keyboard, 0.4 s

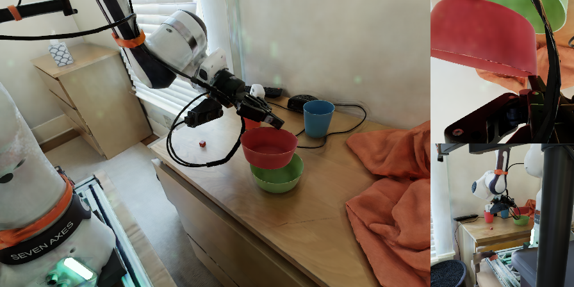R 92 319 455, 71 42 -57, 44 37 82, 1. Camera 442, -10 61 79, 99 16 0

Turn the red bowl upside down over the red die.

> a48 r7 w19 k22 q4 j21 x1
